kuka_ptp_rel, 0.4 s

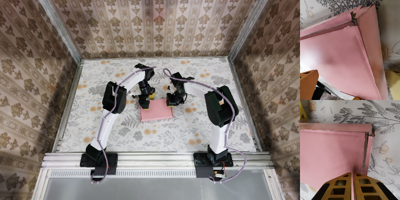R joints 26 110 73 -44 -20 19, 319 -90 42, -2 36 -93, 13 -92 -36, 0. L joints -30 143 124 -85 24 -105, 337 31 36, -40 -23 -89, 90 -26 -34, 91. Camera -169 0 946, 50 3 -86, 0 -100 -3

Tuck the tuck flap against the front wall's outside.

L: PTP_REL {A1 -0.34, A2 -0.53, A3 -1.40, A4 0.82, A5 -0.44, A6 -0.20}
L: GRIP(91.6)
